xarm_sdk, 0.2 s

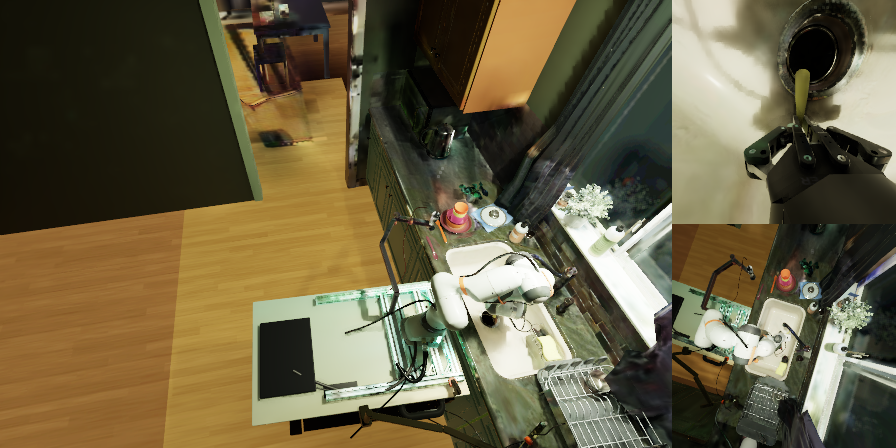R 466 155 -209, 11 18 -98, -86 51 0, 12. Camera -558 -589 1702, 7 60 -80, 99 -12 0
arm.set_servo_cartesian([466.2, 155.4, -209.5, -179.8, 12.4, -120.7])
arm.set_gripper_position(118)

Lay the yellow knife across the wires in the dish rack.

arm.set_servo_cartesian([464.9, 153.0, -206.7, -180.0, 12.1, -120.7])
arm.set_gripper_position(0)
